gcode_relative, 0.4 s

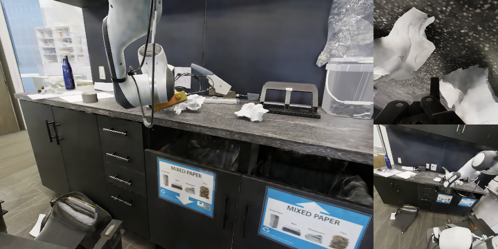R 825 47 26, 72 14 -68, -46 83 -31, 58. Camera 34 -242 223, 92 21 -32, 23 -97 1

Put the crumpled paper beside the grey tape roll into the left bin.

G91 G1 X-0.3 Y0.1 Z0.5 A-0.3 B0.0 C0.1 S0.0
